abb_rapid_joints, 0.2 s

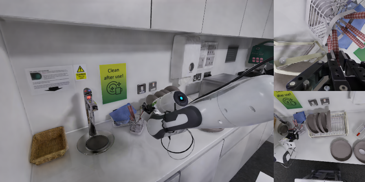R joints -95 -35 111 -125 49 184 42, 693 131 155, 79 -17 -59, 56 58 59, 14. Camera 142 627 555, 75 -58 -33, -61 -79 0
MoveAbsJ [-94.9,-34.9,111.2,-124.7,49.1,184.0,42.2], vmax, fine, tool0;
g_MoveTo 14.0;

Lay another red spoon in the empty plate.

MoveAbsJ [-89.5,-43.5,97.7,-119.1,42.5,166.2,45.6], vmax, fine, tool0;
g_MoveTo 0.1;
